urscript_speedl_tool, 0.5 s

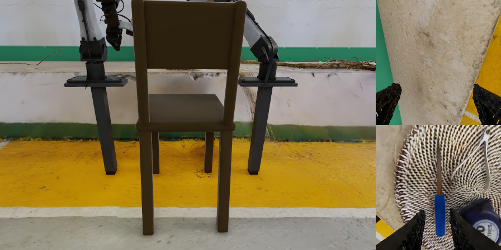R -56 153 1231, -21 96 16, 64 1 77, 34. L -349 55 1167, -3 86 51, 10 51 -85, 93. Camera 585, 0 39 92, 100 -1 0

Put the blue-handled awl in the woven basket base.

speedl(in_tool([-0.039, -0.011, -0.137, 0.01, -0.01, -0.01]), a=5) # right
rq_move(49) # right
speedl(in_tool([0.000, 0.000, 0.000, 0.00, 0.00, 0.00]), a=5) # left
rq_move(1) # left
